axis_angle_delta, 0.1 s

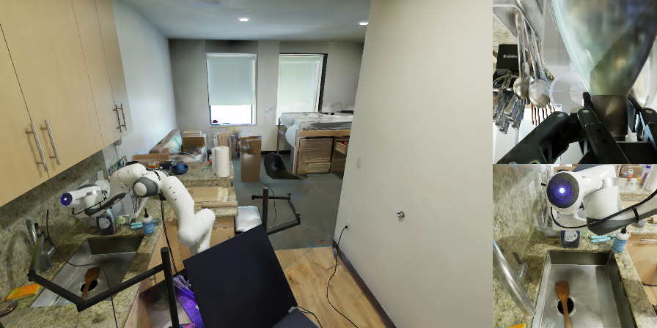R 728 300 406, 69 -53 -50, 61 80 -1, 35. Camera -927 480 1156, 70 -62 -34, -66 -75 0

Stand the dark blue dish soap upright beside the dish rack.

position: -0.2 0.0 -0.3; rotation: 0.76 0.65 -0.10 0.5; gripper: 7.1
